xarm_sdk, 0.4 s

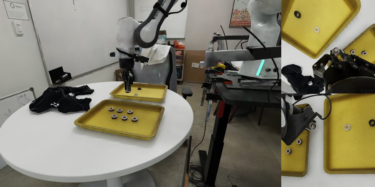R 640 158 83, -1 1 -100, -63 78 2, 26. Camera 403 872 342, 21 -91 -36, -97 -22 -1
arm.set_servo_cartesian([640.2, 158.1, 83.0, 179.1, 0.0, -141.2])
arm.set_gripper_position(261)

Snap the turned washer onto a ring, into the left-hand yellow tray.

arm.set_servo_cartesian([600.1, 198.4, 85.1, 180.2, 0.0, -147.8])
arm.set_gripper_position(2)
